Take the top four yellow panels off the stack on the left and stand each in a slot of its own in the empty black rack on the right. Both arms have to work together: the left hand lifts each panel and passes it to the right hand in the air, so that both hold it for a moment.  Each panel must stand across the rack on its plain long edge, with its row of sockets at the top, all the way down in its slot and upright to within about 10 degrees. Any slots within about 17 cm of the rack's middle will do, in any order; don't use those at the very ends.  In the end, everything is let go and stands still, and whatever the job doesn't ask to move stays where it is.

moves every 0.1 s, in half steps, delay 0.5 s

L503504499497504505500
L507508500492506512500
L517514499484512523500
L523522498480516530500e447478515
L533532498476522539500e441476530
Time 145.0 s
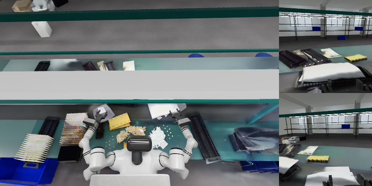C556 R567780391475525593597500526064e558774273 L405784393525529593597501474065e407771271

L539542495472526546500
L548546496471526548500
L549548499471526548500
L553550500471526548500
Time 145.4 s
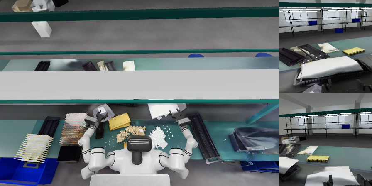C556 R567780391475525593597500526064e558774273 L408787392527541587594510467065e402769274

L552548501473526547500
L552544501472526546500
L548542501472524546500
L539528502476522539500
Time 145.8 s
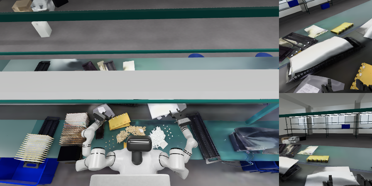C556 R567780391475525593597500526064e558774273 L418798391524567570580528446065e394765286

L533522501478520533500
L522514503483516525500
L519508503488514521500
L512506501493508514500
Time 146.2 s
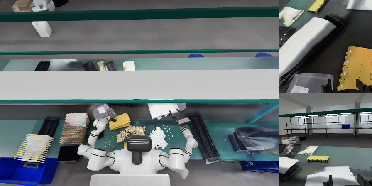C556 R567780391475525593597500526064e558774273 L427809390508586550557537427065e396761307

L512504501494506508500
L504504501
hold
hold
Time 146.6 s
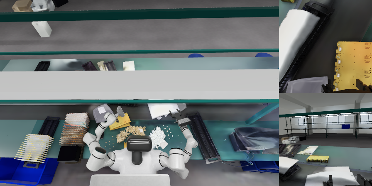C556 R567780391475525593597500526064e558774273 L432813389495592538541536416065e402756322

hold
L501506498497500501460
L499512497496500499460
L500520500488500499460
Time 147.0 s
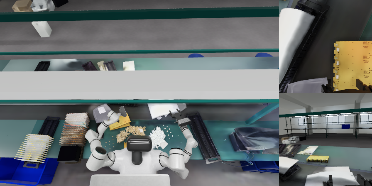C556 R567780391475525593597500526064e558774273 L433813390493593536537536414065e405755325

L498528503484500499478
L501526510482500498490
L499526512482500498500
L501516517483500496500
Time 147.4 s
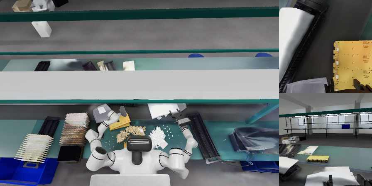C556 R567780391475525593597500526064e558774273 L433815389492594534537534414034e406754326

L498510521482500498500
L499498523484500499500
L502492523484500499500
L501494520489500498500
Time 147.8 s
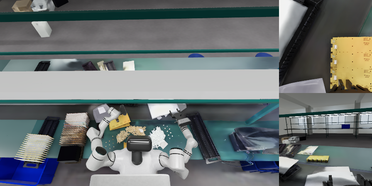C556 R567780391475525593597500526064e558774273 L431821390493597521537522410013e409751331

L501496520
L499502512
L499506504
L501506503
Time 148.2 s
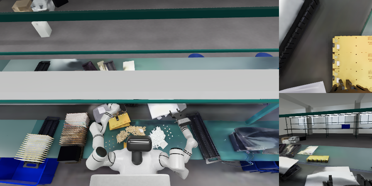C556 R567780391475525593597500526064e558774273 L431823393494600507537509407013e415744337

L500506500
hold
hold
hold
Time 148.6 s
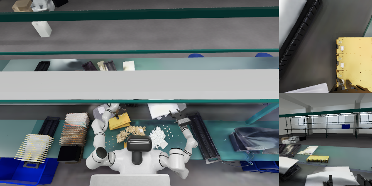C556 R567780391475525593597500526064e558774273 L431823395494600506537508407013e419740341

hold
hold
hold
L499502502
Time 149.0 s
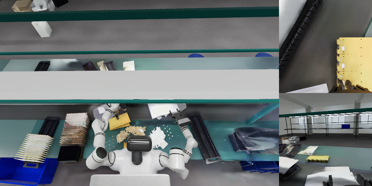C556 R567780391475525593597500526064e558774273 L431824395494600506537508407013e419740340

L498502503
L498502503500500500487
L499500502500500500487
L500500500500500500494
L500500500500500500495
L500500500500500500495
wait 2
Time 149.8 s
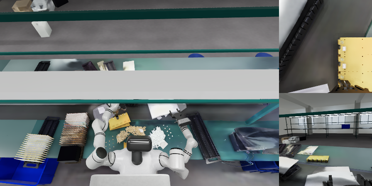C556 R567780391475525593597500526064e558774273 L430824396494600506537508407006e419740341

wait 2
R500500500500500500460 L501492498
R500500500500500500460 L501484498
R500500500500500500469 L512486479
R500500500500500500487e527490477 L525492459
Re534486475 L546500435
R509502497 L562500421500504500495
R498500499 L577496424509524497495
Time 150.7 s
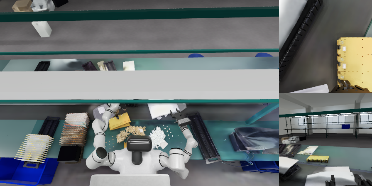C556 R567780391475525593597500526034e559774273 L431822395494600506536508407006e419741340

R494500501 L578492430516538494495
R490502493494498501500e537482477 L579486440520544492495
R486504486487496501500e549476473 L577482450524548492495
R482504473477492499500 L577476460526550491495
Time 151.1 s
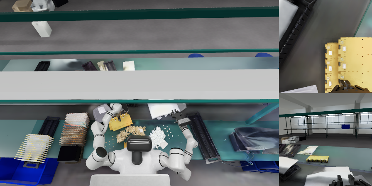C556 R567780391475525594597499526022e562773270 L441820385495600508537509407006e416748335

R473508465468488501500 L580472467526550491495
R456510451461482501500 L579466476526548491495
R443510441456480502500 L579464478526548491495
R436510433454480500500 L577462482526550491495
